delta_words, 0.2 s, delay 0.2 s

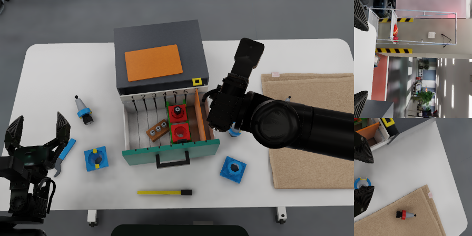R 147 668 330, 25 86 44, 90 -4 -43, 41. L -371 677 315, -9 4 99, 99 -4 10, 95. Camera 850, -1 92 39, 100 1 0

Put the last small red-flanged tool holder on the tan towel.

R left 64 up 12 away 10 tipnear 9 ccw 4 tipleft 4 close 1
